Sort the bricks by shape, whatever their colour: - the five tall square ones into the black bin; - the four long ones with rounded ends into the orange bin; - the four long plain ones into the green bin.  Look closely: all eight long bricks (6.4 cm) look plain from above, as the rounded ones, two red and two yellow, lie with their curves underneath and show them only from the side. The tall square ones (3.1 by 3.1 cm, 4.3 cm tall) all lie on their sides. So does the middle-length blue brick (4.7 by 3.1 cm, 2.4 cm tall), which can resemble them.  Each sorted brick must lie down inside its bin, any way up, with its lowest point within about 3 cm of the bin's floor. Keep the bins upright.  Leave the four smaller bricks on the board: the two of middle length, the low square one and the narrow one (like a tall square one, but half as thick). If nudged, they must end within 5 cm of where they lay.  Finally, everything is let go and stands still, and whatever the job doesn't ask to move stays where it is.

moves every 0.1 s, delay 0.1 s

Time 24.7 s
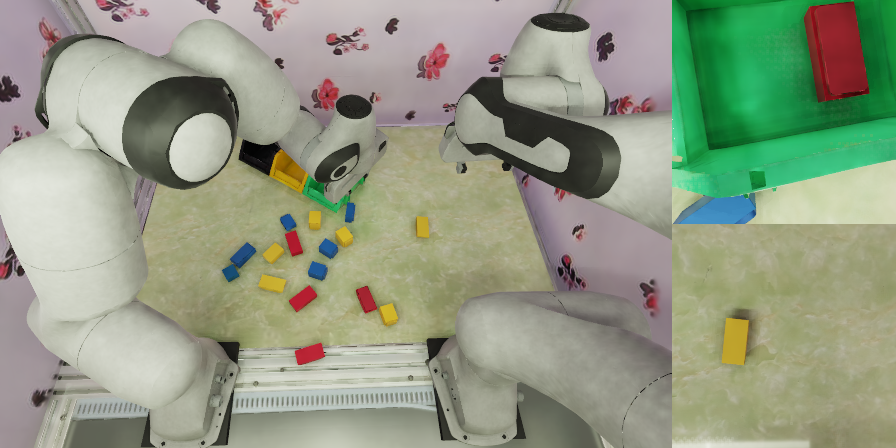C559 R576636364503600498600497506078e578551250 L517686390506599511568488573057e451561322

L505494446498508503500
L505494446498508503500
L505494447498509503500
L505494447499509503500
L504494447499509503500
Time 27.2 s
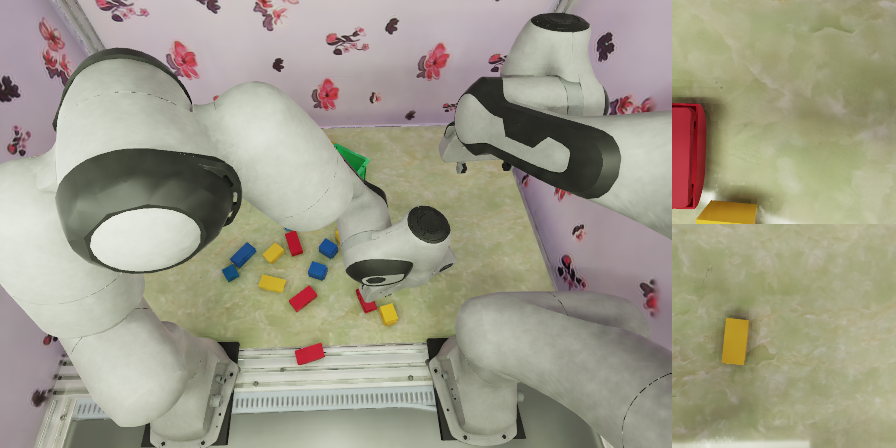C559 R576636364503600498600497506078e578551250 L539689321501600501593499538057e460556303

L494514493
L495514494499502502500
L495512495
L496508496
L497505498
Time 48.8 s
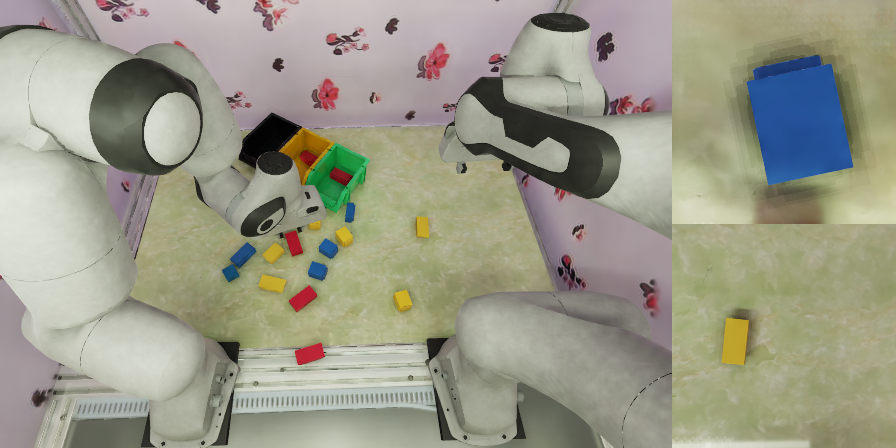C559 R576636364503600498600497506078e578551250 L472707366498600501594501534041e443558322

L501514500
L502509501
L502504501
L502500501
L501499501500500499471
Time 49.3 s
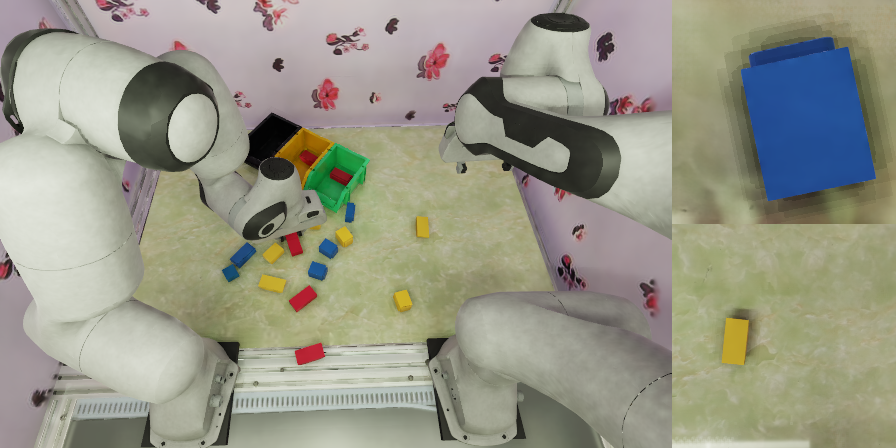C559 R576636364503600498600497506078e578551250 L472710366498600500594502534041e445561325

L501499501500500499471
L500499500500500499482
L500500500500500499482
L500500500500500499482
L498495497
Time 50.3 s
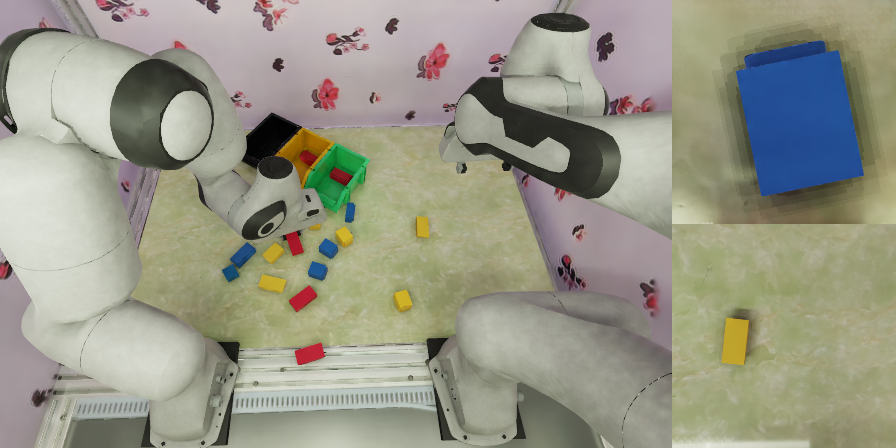C559 R576636364503600498600497506078e578551250 L472709365500600500594500535031e443559324

L496452498
L499450504
L499462502
L498476497
L497487494
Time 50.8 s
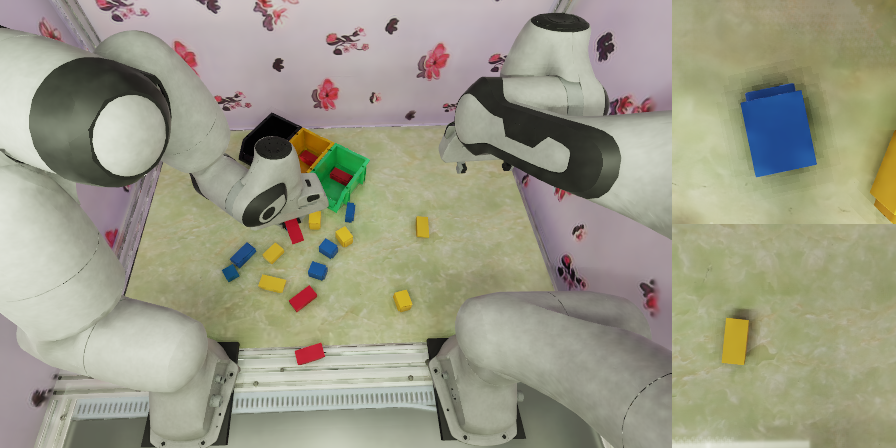C559 R576636364503600498600497506078e578551250 L473695368500600502594499535031e438552314

L496494492
L496496491
L496496491
L496496493
L497495495
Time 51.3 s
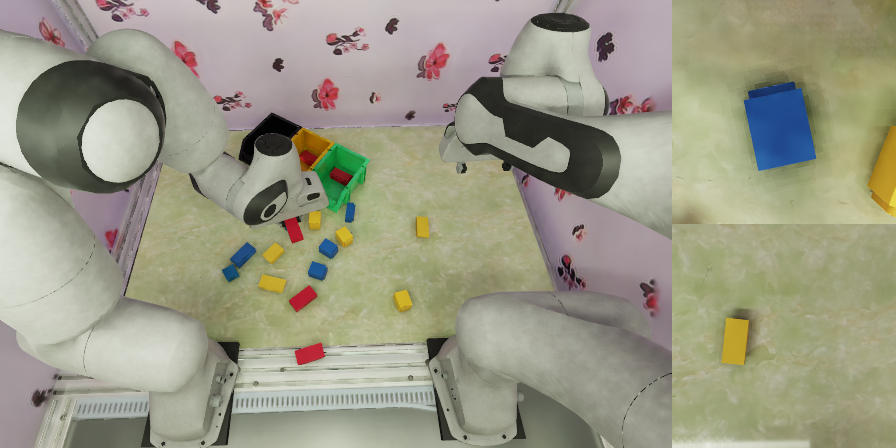C559 R576636364503600498600497506078e578551250 L473694367499600500594500534031e437551312

L497495498
L499496499
L500498500
hold
hold
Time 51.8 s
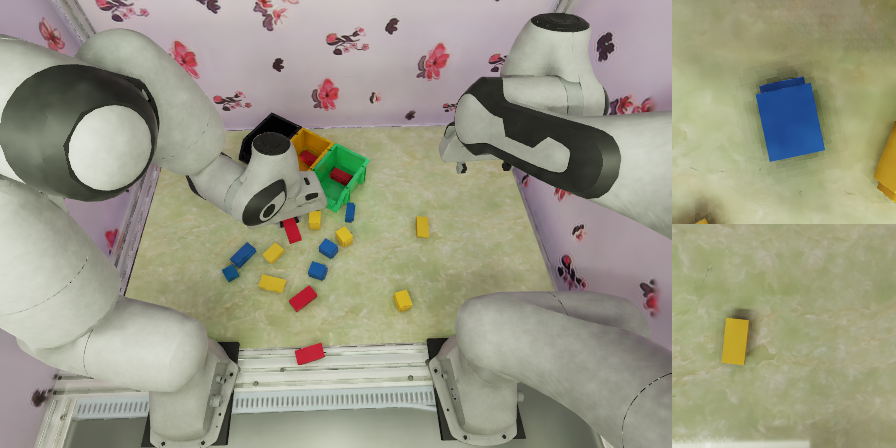C559 R576636364503600498600497506078e578551250 L472693366499600500594501534031e437550310

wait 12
L505499508500498500490
L509496516501496499490
L515492528502492499490
L520489536502488498490
L524489541502486498490
L525490543502485498490
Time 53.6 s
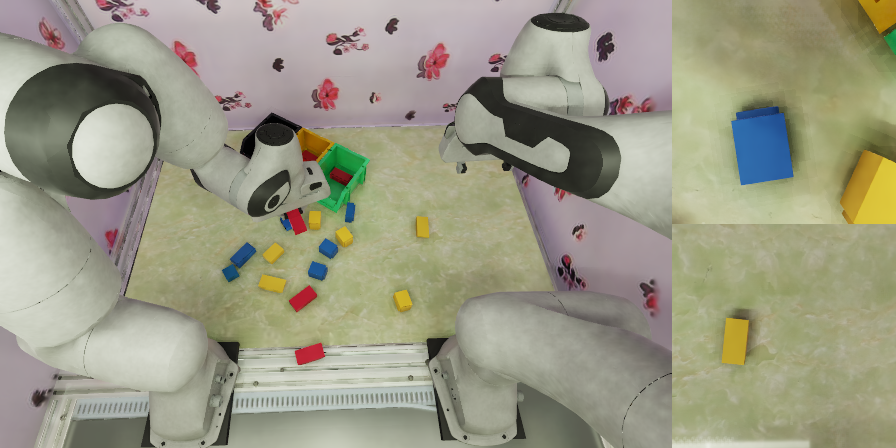C559 R576636364503600498600497506078e578551250 L475690373501600503591498541031e437551311

L526491544502484498490
L525493544502483498490
L524494545502483497490
L523495545502483497490
L523496546502483497490
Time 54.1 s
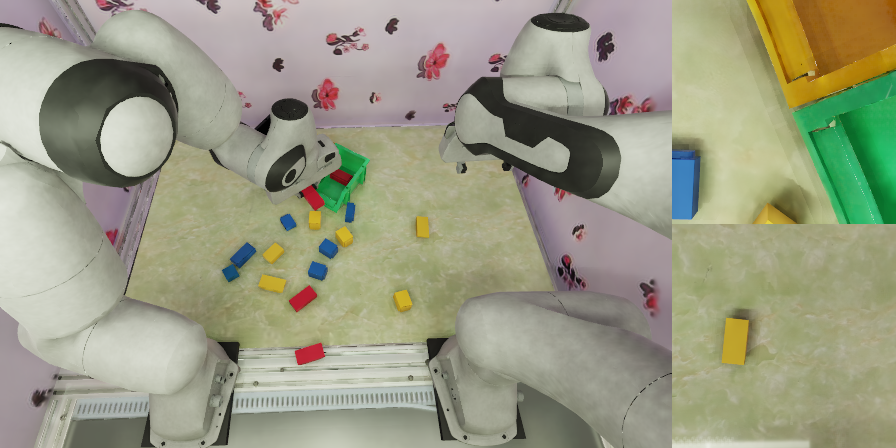C559 R576636364503600498600497506078e578551250 L484686388504600506581493558031e439554316

L523497546503483497490
L524500547503483497490
L524503546502483497490
L522508543502485498490
L520512540502486498490
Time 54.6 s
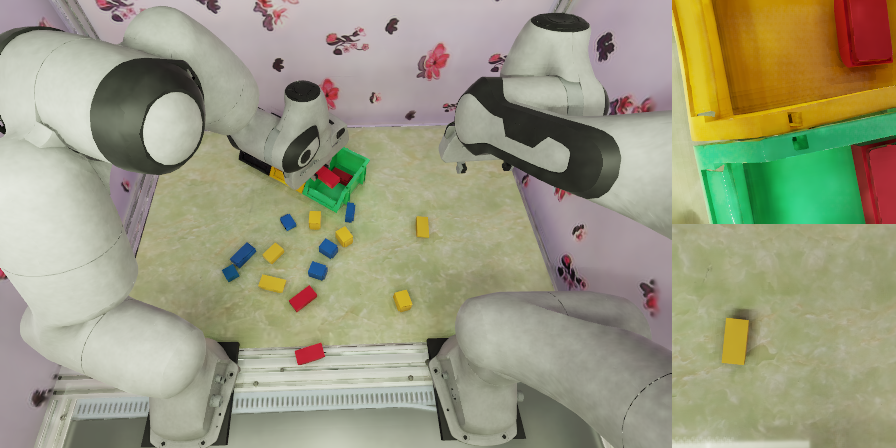C559 R576636364503600498600497506078e578551250 L493685404508599511566487574031e444560324

L516515532501489499490
L512516525501491499490
L507520518502492499490
L504524513502491498490
L503525510503493499490
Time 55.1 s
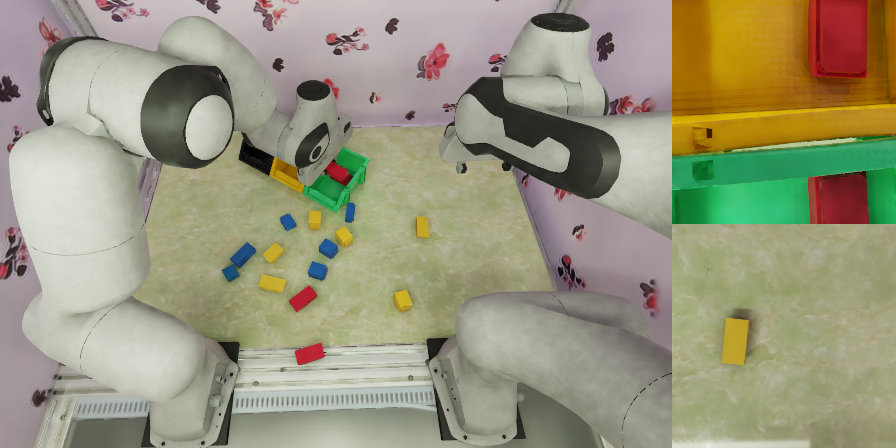C559 R576636364503600498600497506078e578551250 L497693411508599511557486581031e448567331

L502523508503495499490
L502519508503497500490
L503514509503498500490
L502510509503499500490
L503506509503499500490
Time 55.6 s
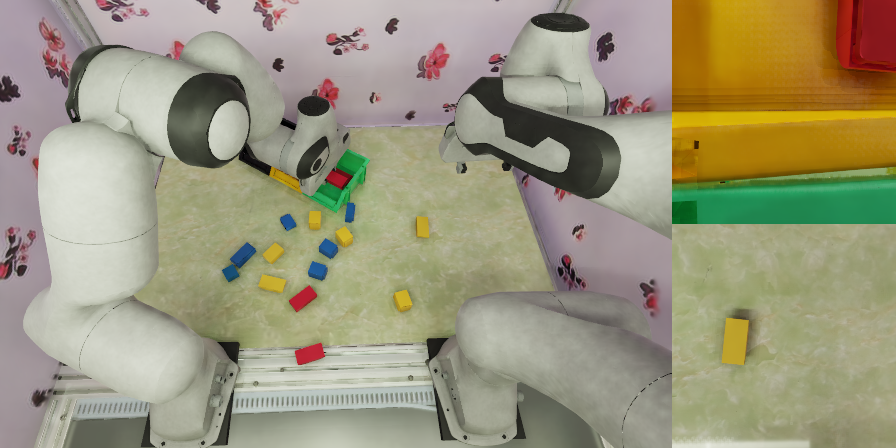C559 R576636364503600498600497506078e578551250 L497701410509599511554486583031e450571335

L502502509503499500490
L502500509503499500490
L502498509503499500490
L502497509504499500490
L502497509504499500490
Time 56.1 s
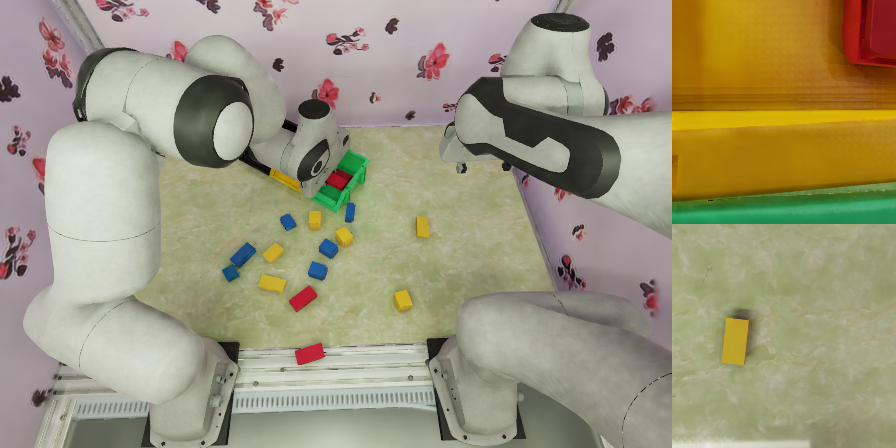C559 R576636364503600498600497506078e578551250 L497703410509599511554486583031e451572336

L502497508503499500490
L502501507
L502505506
L502505504
L501506503
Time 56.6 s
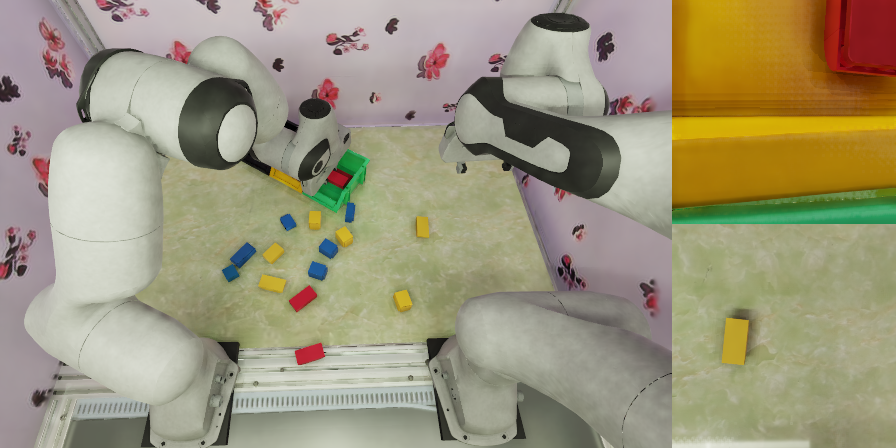C559 R576636364503600498600497506078e578551250 L498703412509599513554484583031e452573336

L501506503
L501504503
L501502502
L500500502501500500514
L500499501501500500510
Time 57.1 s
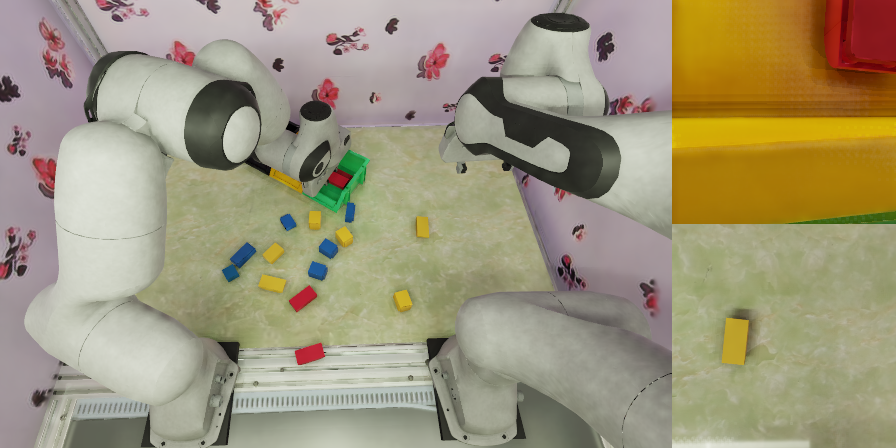C559 R576636364503600498600497506078e578551250 L498705413509599513554484583031e452575337

L500499501501500500509
hold
hold
hold
hold
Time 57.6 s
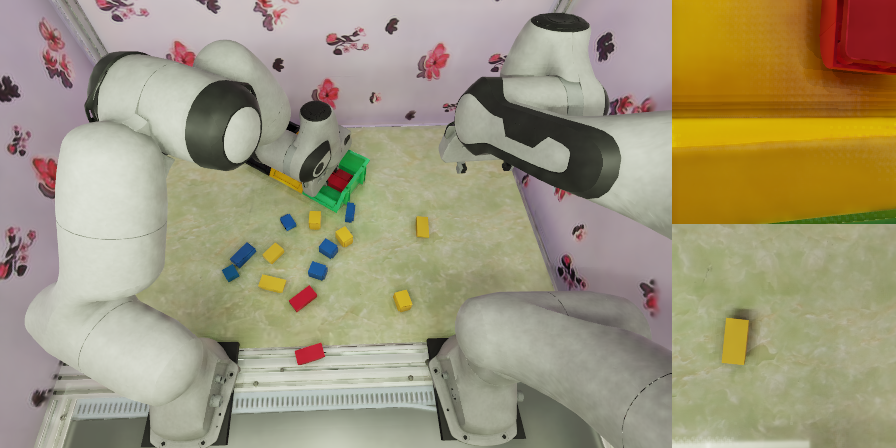C559 R576636364503600498600497506078e578551250 L498705413509599514553483583040e452574337

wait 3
L500491498
L500483497
L502467496499497500500
L504453495499495500500
L505451489497491500500
L504454484495488500500
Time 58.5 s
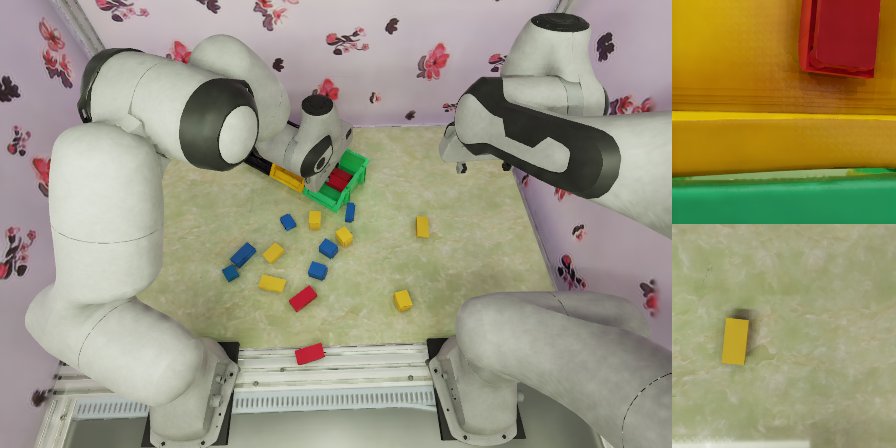C559 R576636364503600498600497506078e578551250 L500699414509598515551482584040e452572335

L503464477494486500500
L501474472494485500500
L501482464494482500528
L502487457493479500528
L502490453492476500515
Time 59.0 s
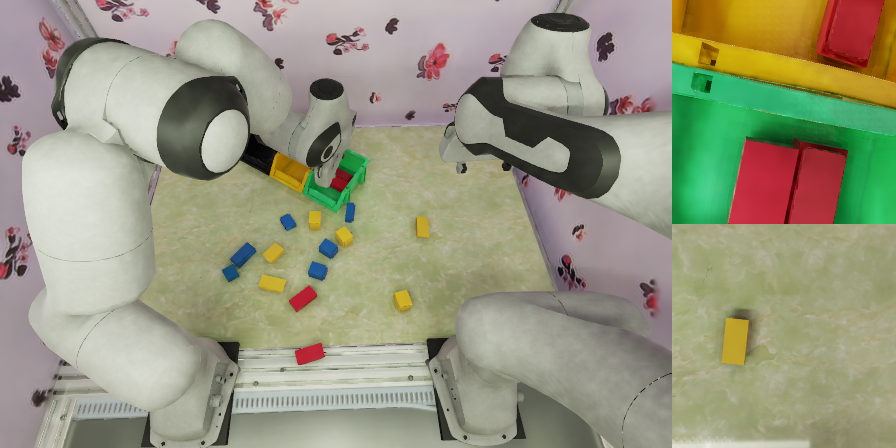C559 R576636364503600498600497506078e578551250 L504688409507599513533485593060e452565327

L501491451492475500500
L500491452493475500500
L499491453493475500500
L499492454493475500500
L499492454493474500500
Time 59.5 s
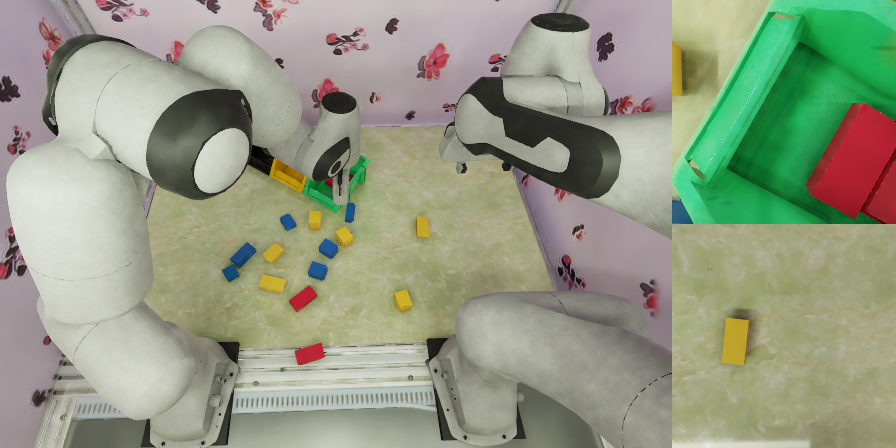C559 R576636364503600498600497506078e578551250 L508688395504600509502491600067e455561320

L500492453493474500500
L500492452493474501500
L500494454494476501500
L498496458494479501500
L496497467495484500500
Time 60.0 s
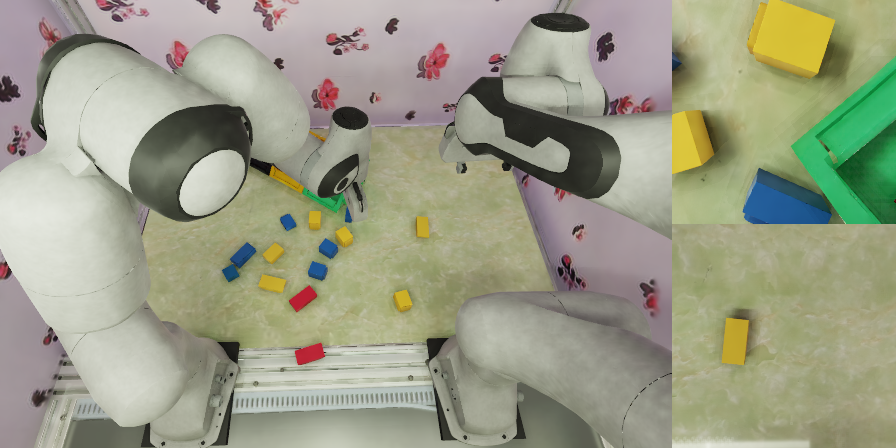C559 R576636364503600498600497506078e578551250 L511688381501600505469496595067e457558314

L494500473495487500500
L494502479496489500500
L494502482496491501500
L495503485497493500500
L495504488497494500500
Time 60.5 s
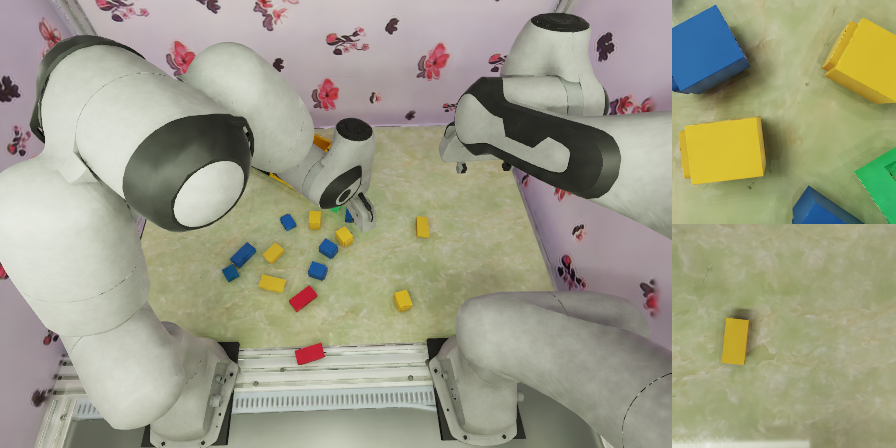C559 R576636364503600498600497506078e578551250 L511690374500600502455498589067e458558311

L495506489497494500500
L496508491497494500500
L497510491498494500500
L497510492498496500500
L498508493498497500500
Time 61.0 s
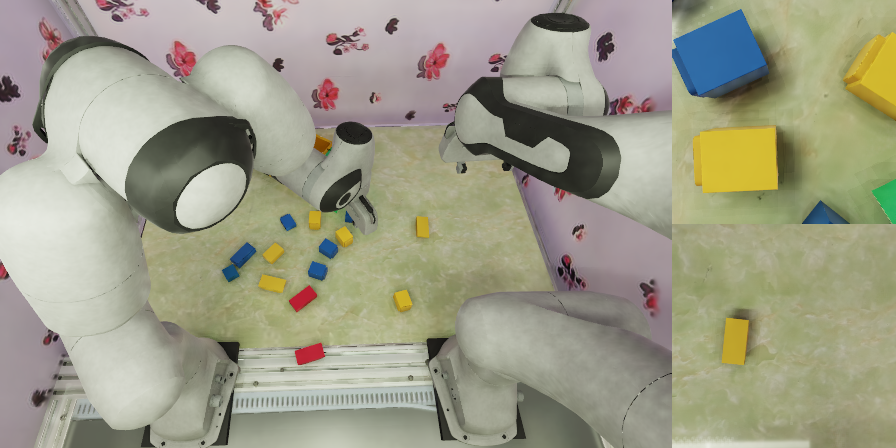C559 R576636364503600498600497506078e578551250 L511692373500600500449499586067e458558311

L498506494
L498503495
L498502496
L498502496
L498502496
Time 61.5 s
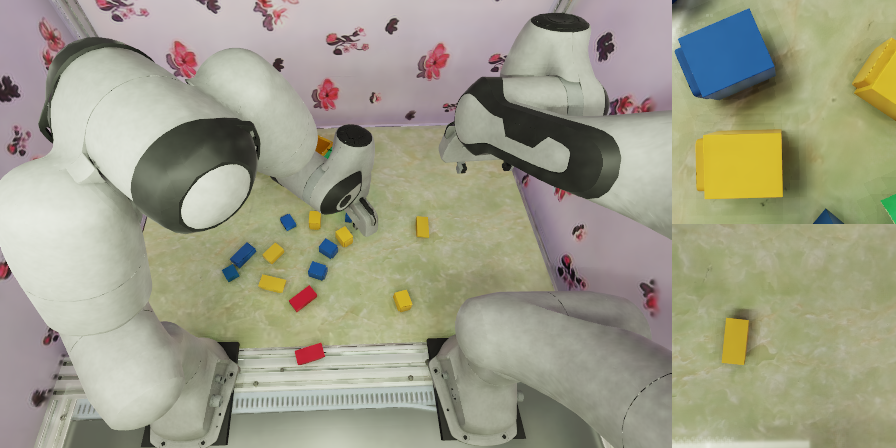C559 R576636364503600498600497506078e578551250 L511693372499600500448500585067e459558312

L498502497
L499501498
hold
hold
hold
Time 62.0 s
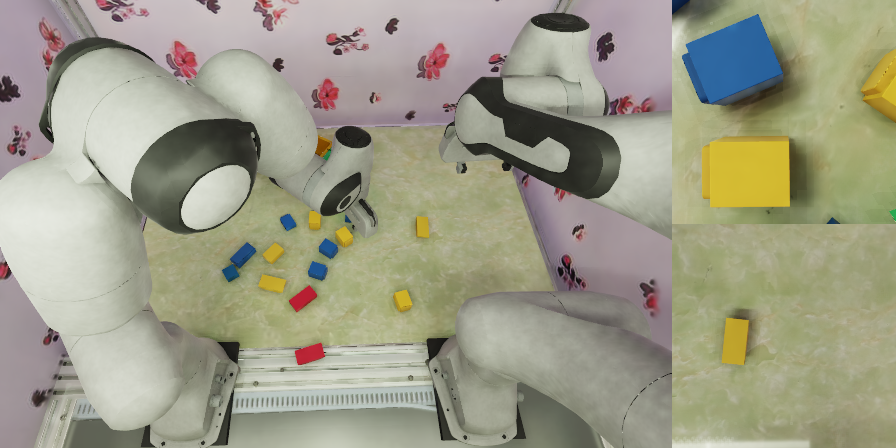C559 R576636364503600498600497506078e578551250 L510693371500600499447501585067e459558311

L498502495
L497504490
L496508485
L496510483500499500500
L497512484
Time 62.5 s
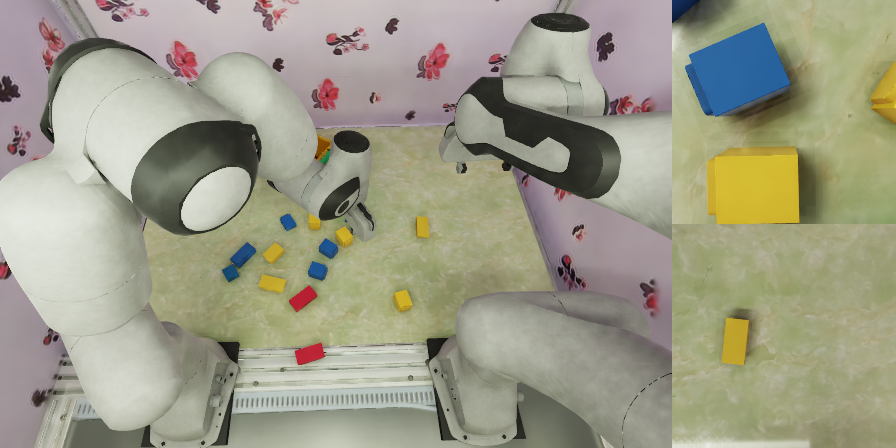C559 R576636364503600498600497506078e578551250 L509695368500600499448501585067e460559311

L498515486
L500519490
L501523493
L502518495
L504512497
